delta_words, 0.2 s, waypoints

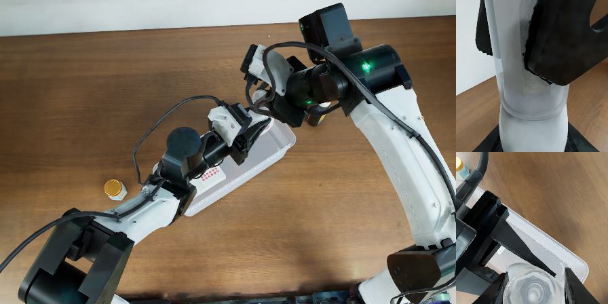R 58 606 330, -58 79 22, 34 -1 94, 34. L 62 673 332, 80 4 60, 60 -1 -80, 33. Camera 893, 0 93 36, 100 0 0

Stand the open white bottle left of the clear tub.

R up 50 near 2 tipaway 4 cw 6 tipleft 3 close 11 L left 3 down 30 near 4 tipnear 2 tipleft 4 close 33
